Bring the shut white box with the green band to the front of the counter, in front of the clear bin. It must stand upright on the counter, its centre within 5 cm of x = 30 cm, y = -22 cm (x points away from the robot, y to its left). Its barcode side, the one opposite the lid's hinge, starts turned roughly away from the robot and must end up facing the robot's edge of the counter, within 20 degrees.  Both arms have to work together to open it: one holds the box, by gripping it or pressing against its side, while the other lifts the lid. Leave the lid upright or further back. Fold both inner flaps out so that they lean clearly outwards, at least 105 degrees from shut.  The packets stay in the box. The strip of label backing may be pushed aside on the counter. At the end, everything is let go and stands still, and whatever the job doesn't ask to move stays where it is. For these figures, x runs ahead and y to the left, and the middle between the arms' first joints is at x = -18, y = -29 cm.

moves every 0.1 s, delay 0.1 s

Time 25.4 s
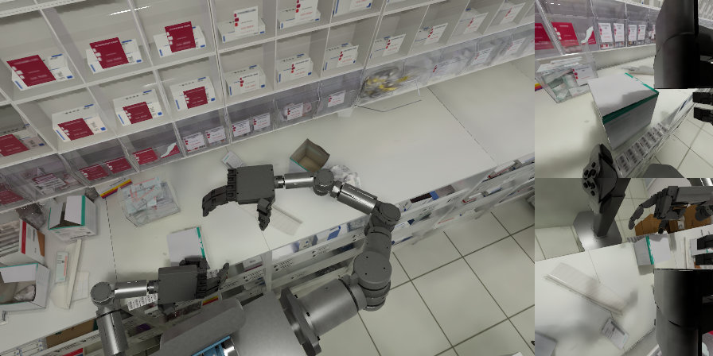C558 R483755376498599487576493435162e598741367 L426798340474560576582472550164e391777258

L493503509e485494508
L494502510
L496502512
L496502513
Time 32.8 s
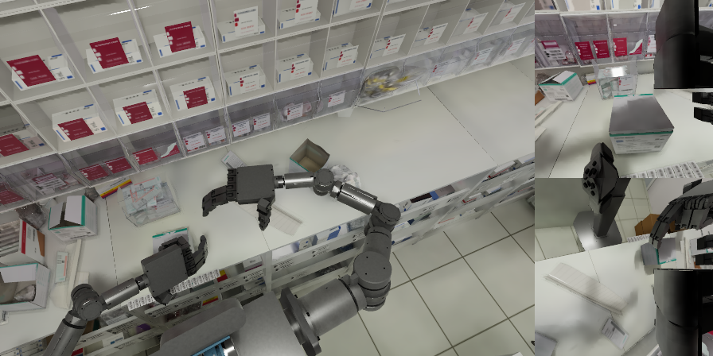C558 R483755376498599487576493435162e598741367 L412782344447559561557472577163e345760253

L497495493499519499500
L497495493499519500500
L497495493500518500500
L498497497500510499500
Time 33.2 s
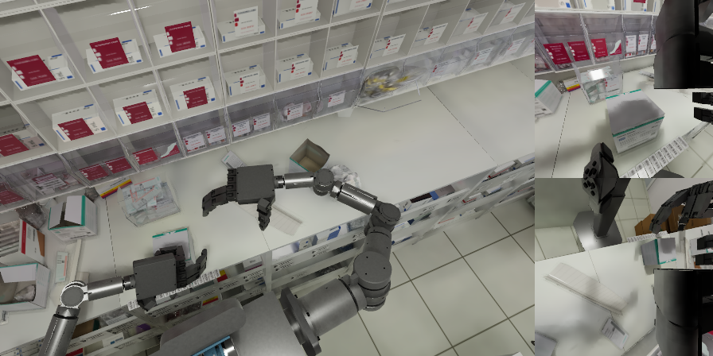C558 R483755376498599487576493435162e598741367 L410781340466559573577473558163e345760254

hold
hold
hold
hold
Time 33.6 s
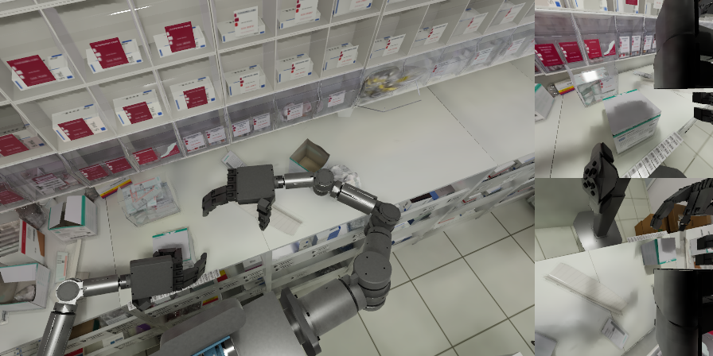C558 R483755376498599487576493435162e598741367 L410780340468560573578473557163e345760255

R499504499500500498500 L499504501504501502500
R497508499500500496500 L499508503507501503500
R496510499500500496500 L499513503508501503500
R496511499500500496500 L499514503510502503500
R496512499500501495500e490505503 L499515503510502503500
